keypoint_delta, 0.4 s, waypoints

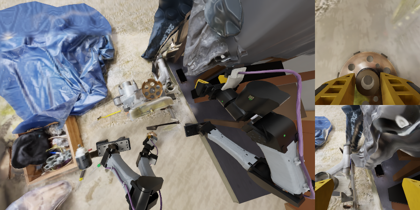R 261 347 148, -17 54 83, 98 -1 21, 93. L 20 822 -213, 35 77 53, 84 0 -55, 31. Camera 855, 9 99 10, 100 -9 0

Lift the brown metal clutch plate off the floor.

R500500500 L502497507479487532530488498
